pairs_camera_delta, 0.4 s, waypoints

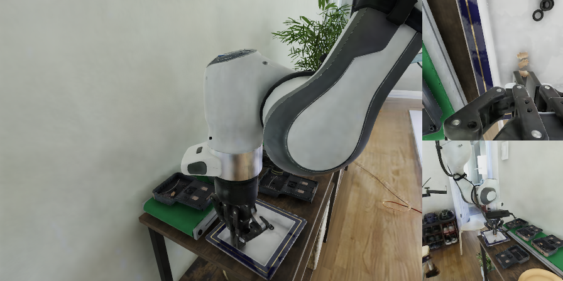R 54 197 455, 7 91 42, 62 28 -73, 12. Camera 390, -7 -91 -42

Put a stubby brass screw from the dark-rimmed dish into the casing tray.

position x=+0 y=-21 z=-10 rotation rx=-0.5 ry=+0.0 rz=+0.0 grip=-12
